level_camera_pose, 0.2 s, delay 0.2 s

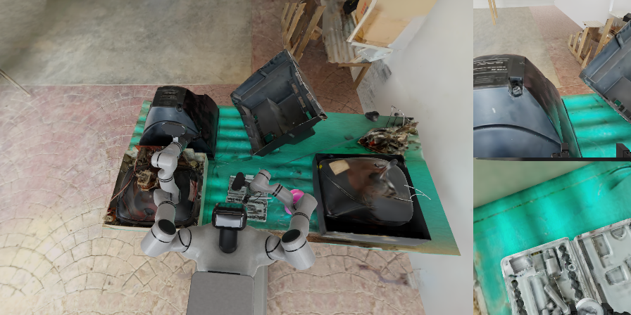R 58 1301 454, -18 98 8, 40 0 92, 34. L -212 1013 686, 19 59 78, 97 -2 -22, 62. Camera 1379, 1 88 48, 100 -1 0
R515825364482598508540500592034 L447753421519559578597498478062

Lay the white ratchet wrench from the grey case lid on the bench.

R525825350483598507541500591020
